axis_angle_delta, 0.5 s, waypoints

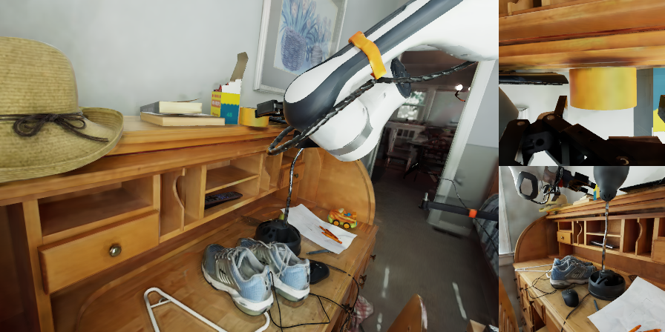R 678 -139 631, 87 -39 -29, 41 91 0, 89. Camera 354 465 669, 50 -82 -27, -83 -54 11

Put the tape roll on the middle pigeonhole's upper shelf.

position: 7.0 -3.2 -1.8; rotation: -0.30 -0.87 0.39 1.4
